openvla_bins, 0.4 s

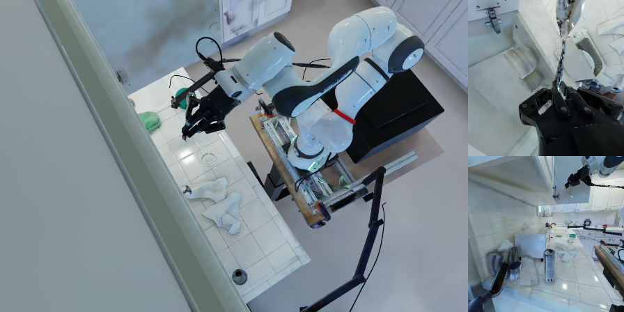R -126 -69 866, -73 58 36, 66 49 57, 18. Camera 1351, 0 -37 -93

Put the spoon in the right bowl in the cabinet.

125 105 101 126 101 135 0
